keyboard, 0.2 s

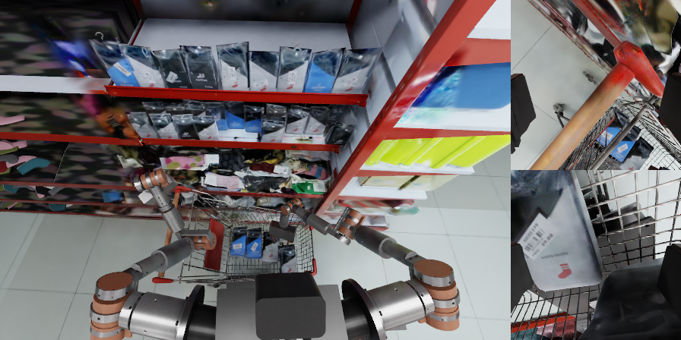R 151 1386 278, -1 93 -37, 93 -12 -33, 72. L -419 1008 431, -4 95 30, 76 -17 63, 72. Camera 1538, 0 88 48, 100 0 0

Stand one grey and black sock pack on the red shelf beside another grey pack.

R> a2 r1 s1
